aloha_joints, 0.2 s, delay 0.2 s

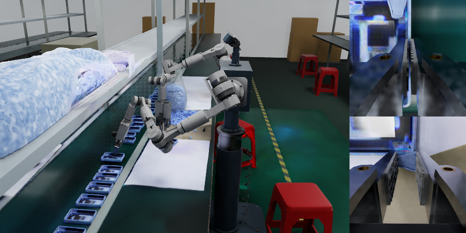R joints -23 86 34 -83 65 98 8, 363 -68 47, 0 -1 -100, 95 -31 0, 17. L joints 30 85 -48 -79 -34 94 -62, 580 220 37, 37 0 -93, 0 -100 0, 1. Camera 36 1767 831, 13 -93 -34, -99 -14 0
[0.532, 1.487, -0.837, -1.379, -0.600, 1.637, -1.079, 0.02, -0.393, 1.501, 0.586, -1.448, 1.127, 1.710, 0.143, 0.21]

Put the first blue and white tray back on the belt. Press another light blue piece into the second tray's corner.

[0.532, 1.487, -0.837, -1.379, -0.600, 1.637, -1.079, 0.00, -0.391, 1.511, 0.583, -1.433, 1.122, 1.704, 0.138, 0.20]
